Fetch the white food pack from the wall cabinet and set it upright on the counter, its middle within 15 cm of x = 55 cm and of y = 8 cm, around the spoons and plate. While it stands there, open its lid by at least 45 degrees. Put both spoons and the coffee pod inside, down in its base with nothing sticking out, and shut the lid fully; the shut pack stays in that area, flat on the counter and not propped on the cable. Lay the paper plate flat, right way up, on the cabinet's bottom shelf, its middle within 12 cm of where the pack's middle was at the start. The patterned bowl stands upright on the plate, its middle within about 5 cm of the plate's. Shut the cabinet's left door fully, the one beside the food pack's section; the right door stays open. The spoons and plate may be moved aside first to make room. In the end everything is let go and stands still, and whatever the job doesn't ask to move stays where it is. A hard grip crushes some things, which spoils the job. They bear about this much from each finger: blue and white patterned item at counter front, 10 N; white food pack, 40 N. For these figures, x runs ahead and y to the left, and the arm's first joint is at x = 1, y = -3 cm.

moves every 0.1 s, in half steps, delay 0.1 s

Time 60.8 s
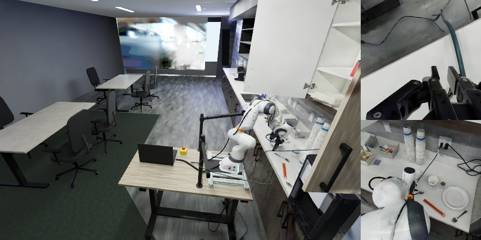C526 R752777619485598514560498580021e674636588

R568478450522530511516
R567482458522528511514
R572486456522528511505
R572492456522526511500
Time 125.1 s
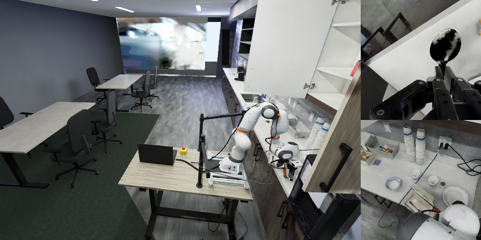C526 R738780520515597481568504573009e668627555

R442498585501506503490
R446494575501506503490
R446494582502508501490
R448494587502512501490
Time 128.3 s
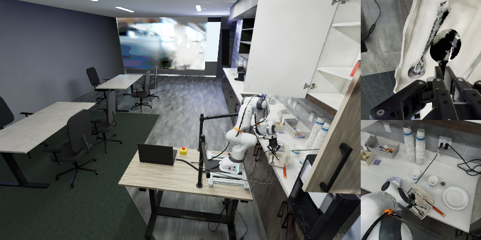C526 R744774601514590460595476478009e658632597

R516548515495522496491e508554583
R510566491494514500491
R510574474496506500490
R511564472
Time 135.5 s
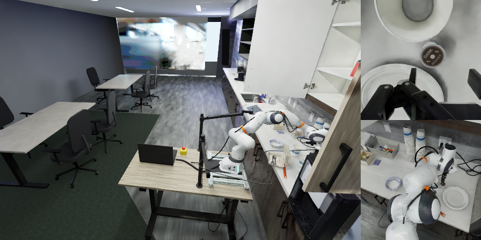C526 R811764553499600495599500488072e700662582

hold
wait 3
R497520501500498500500
R498540499
R496570499500494500500
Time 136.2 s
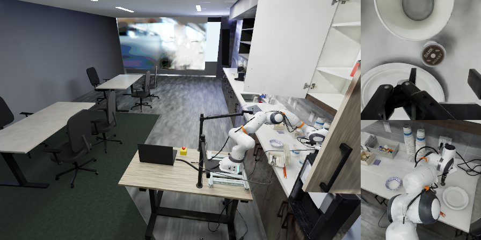C526 R811765553499600495599500488072e700662583

R498590495501492498500
R502586494501492496500
R503588493504490495500
R505584493506490496500
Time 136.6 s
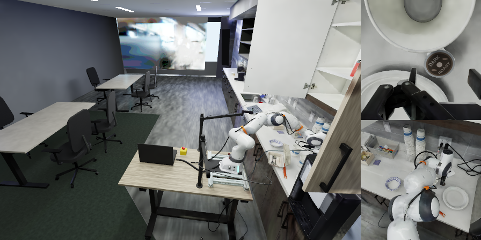C526 R809778553497600493599502490072e702667583

R507574494507492494500
R509566495507494494500
R512542496505496493500
R513522499505496493500
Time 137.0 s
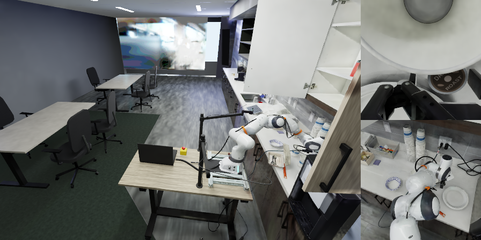C526 R808787552497600493600503491072e704672583

R514506502505496493460
R514500502507496494460
R514500502507496494460
R513500501507496494460
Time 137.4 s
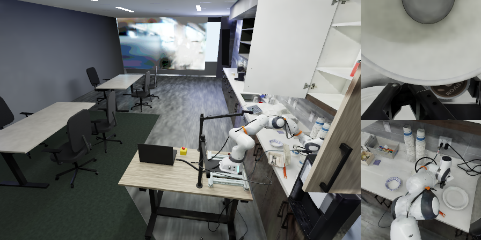C526 R809789552497600493600502491051e705673583

R509502499504496495460
R504502500503498497460
R502502501501498498460
hold
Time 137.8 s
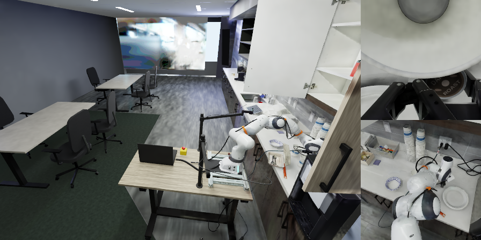C526 R810789551499600495600500493051e705673582

hold
R497502501
R496502500
R494486500
R492470499
R488438497
R485408494
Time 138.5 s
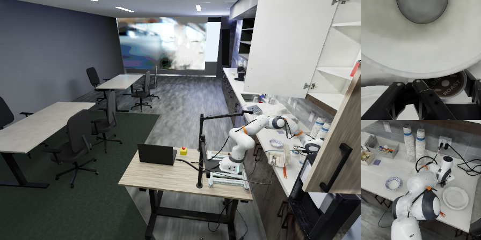C526 R811788552500600495600500493051e705672582

R480382492
R467370491
R462400493500500506490
R460434497499500508490e473444498
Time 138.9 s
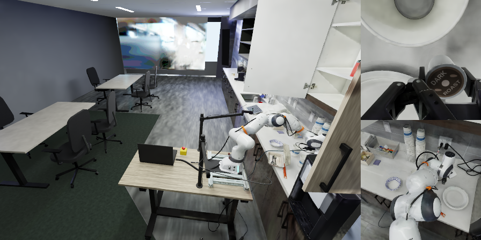C526 R813773551503600496600497493051e702666582

R461468495499500508490
R465486495496500509490
R468492498497502507490
R472490500497502507490
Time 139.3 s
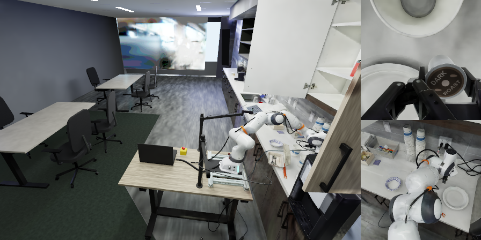C526 R811771550502600496600498494051e700662581

R478486500
R484486502
R490488503
R496494500
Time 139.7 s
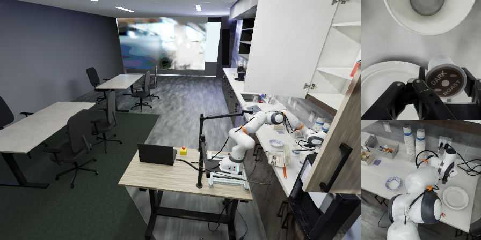C526 R808769551499600496600501494051e700661581

hold
R503504499
R503504497
R505504498
